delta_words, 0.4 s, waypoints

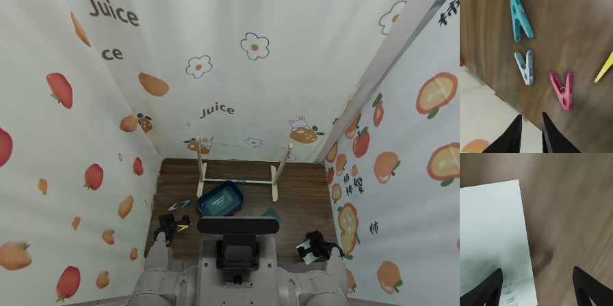R 400 1277 179, -13 92 38, -32 -40 86, 63. L -318 1211 278, -14 82 56, 21 58 -79, 18. Camera 1304, -1 88 47, 100 1 0

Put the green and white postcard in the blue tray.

R right 38 down 2 near 42 tipnear 1 cw 10 open 1 L right 0 open 1
